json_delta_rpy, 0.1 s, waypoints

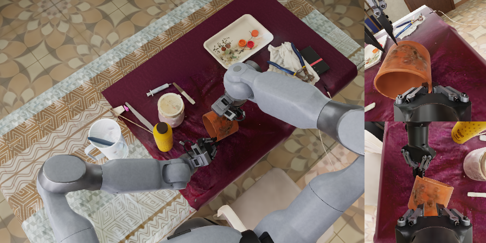R 446 -289 138, 7 1 -100, 88 47 7, 28. L 402 -262 27, 38 -73 -57, -90 -16 -40, 8. Camera 99 -5 1158, 35 -12 -93, -32 -95 0

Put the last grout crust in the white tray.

{"right": {"position": {"x": 1.0, "y": 0.8, "z": -5.1}, "rotation": {"roll": -0.1, "pitch": 0.0, "yaw": 0.1}, "grip": 0.31}, "left": {"position": {"x": -0.3, "y": -0.2, "z": 0.2}, "rotation": {"roll": -0.1, "pitch": 0.7, "yaw": 0.3}, "grip": 0.00}}
